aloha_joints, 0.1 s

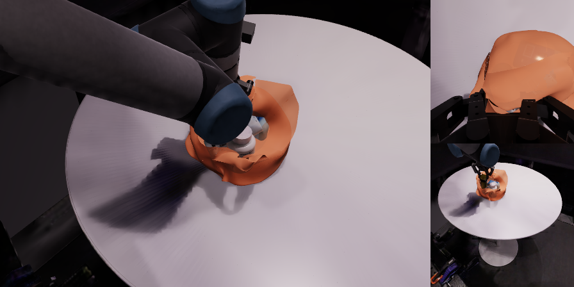R joints -189 -67 109 -141 -75 -39, 614 108 116, 18 23 -96, 54 -84 -10, 38. Camera 180 -388 727, 44 50 -75, 75 -66 0
[-3.290, -1.161, 1.909, -2.468, -1.311, -0.684, 0.44]

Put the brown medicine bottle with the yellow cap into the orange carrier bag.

[-3.280, -1.151, 1.896, -2.458, -1.331, -0.677, 0.00]
